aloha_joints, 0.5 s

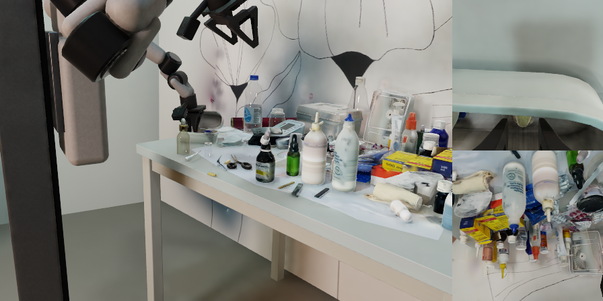R joints 51 82 115 -136 24 -66 -92, 281 -253 369, 57 1 -82, 2 100 3, 89. L joints -46 64 -66 -87 -39 -21 -44, 415 329 33, 13 -1 -99, -70 70 -10, 18. Camera -205 -1116 401, 45 85 -27, 89 -46 1
[-0.796, 1.120, -1.149, -1.516, -0.676, -0.367, -0.767, 0.20, 0.882, 1.423, 2.007, -2.370, 0.427, -1.155, -1.605, 0.99]

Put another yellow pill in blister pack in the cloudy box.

[-0.885, 1.184, -1.179, -1.660, -0.563, -0.333, -0.876, 0.19, 0.882, 1.423, 2.007, -2.370, 0.427, -1.155, -1.605, 0.99]
